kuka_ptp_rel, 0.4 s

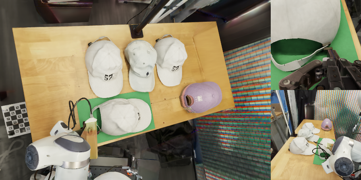R joints 9 14 32 -149 -58 124 -11, 321 128 27, 21 -63 -75, -97 -23 -7, 0. Camera 383 292 886, 19 -35 -92, 15 -91 38

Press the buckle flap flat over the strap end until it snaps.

PTP_REL {A1 -0.12, A2 -3.12, A3 -0.41, A4 -4.55, A5 -8.06, A6 4.87, A7 -4.95}
GRIP(0.1)
